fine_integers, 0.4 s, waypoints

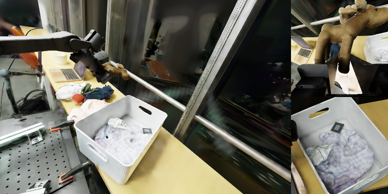R 507 206 287, 58 47 -67, 34 -88 -32, 27. Camera 292 -401 545, 61 63 -48, 78 -58 22
50657,20621,28732,-25143,-2982,-9546,2667

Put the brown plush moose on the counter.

49029,24565,20869,-26073,-4460,-6811,0
